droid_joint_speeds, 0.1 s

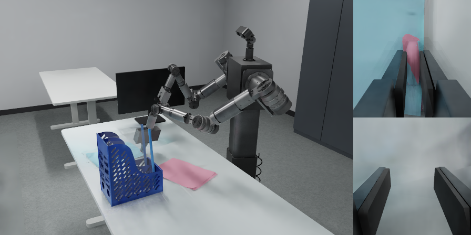R joints 140 -76 -96 -102 22 124 8, 514 -326 179, 43 5 -90, 10 -100 -1, 31. L joints -136 -113 147 -44 -22 69 4, 621 -32 26, 26 -23 -94, -86 -50 -12, 9. Camera 615 1835 913, -10 -93 -34, -99 11 0

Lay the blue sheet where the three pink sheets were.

[0.00, 0.00, 0.00, 0.00, 0.00, 0.00, 0.00, 0.61, 0.07, 0.15, 0.10, -0.65, -0.01, 0.38, 0.01, 1.00]
